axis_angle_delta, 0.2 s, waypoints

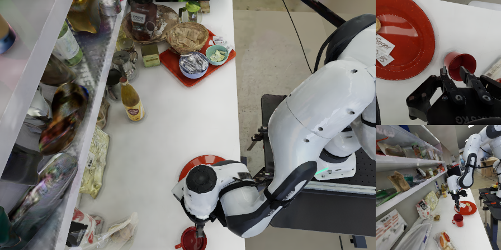R 464 295 132, -3 17 -98, -11 98 18, 35. Camera 496 369 1008, 3 -45 -89, -100 -8 0

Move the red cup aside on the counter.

position: 1.4 1.2 -1.8; rotation: 0.09 -0.65 -0.75 1.3
